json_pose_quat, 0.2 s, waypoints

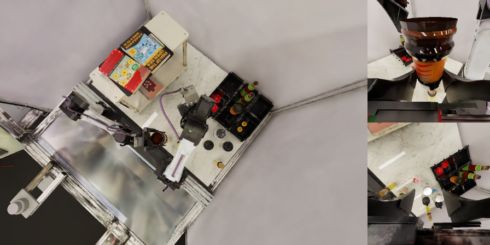R 348 -195 319, 42 37 -83, 85 -48 21, 81. L 134 -145 234, 64 -75 16, -76 -65 -1, 64. Camera 200 -243 1024, 9 9 -99, 64 -77 -1
{"right": {"position": [0.348, -0.195, 0.319], "rotation": [0.051, -0.811, -0.507, -0.288], "gripper": 0.081}, "left": {"position": [0.134, -0.145, 0.234], "rotation": [0.313, 0.586, -0.274, 0.695], "gripper": 0.064}}

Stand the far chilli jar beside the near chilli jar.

{"right": {"position": [0.276, -0.181, 0.367], "rotation": [0.083, -0.880, -0.346, -0.314], "gripper": 0.082}, "left": {"rotation": [0.314, 0.586, -0.273, 0.695], "gripper": 0.046}}
